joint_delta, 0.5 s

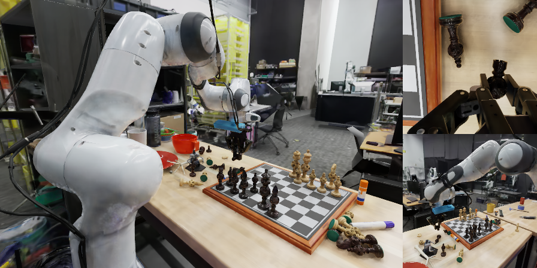R joints 20 29 -3 -96 2 127 13, 646 204 49, 0 0 -100, -5 100 0, 26. Camera -99 -388 398, 64 72 -25, 75 -66 0

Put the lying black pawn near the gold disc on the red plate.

R507467511472492496485474
